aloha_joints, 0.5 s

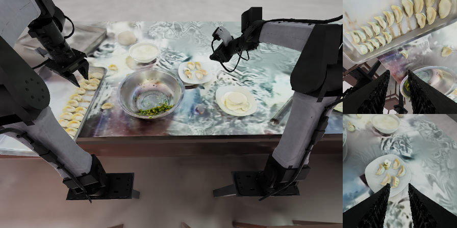R joints 3 122 100 -31 -29 -44, 541 -168 131, 51 51 -69, 79 -59 15, 39. L joints 14 105 102 -88 0 -47, 324 366 177, -1 0 -100, 88 -48 -1, 39. Camera -59 51 541, 54 -2 -84, -2 -100 1
[0.250, 1.838, 1.788, -1.527, -0.002, -0.824, 0.42, 0.053, 2.132, 1.752, -0.534, -0.503, -0.770, 0.42]

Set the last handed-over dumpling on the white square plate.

done
